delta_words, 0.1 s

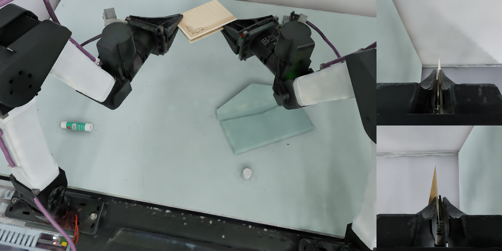R 87 514 571, -50 3 87, 1 100 -2, 10. L -29 510 581, 42 -1 91, 0 -100 -1, 4. Camera 689, 0 87 50, 100 0 0

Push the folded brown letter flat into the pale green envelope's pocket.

R right 25 down 3 near 14 tipaway 0 close 1 L down 5 tipnear 1 close 4
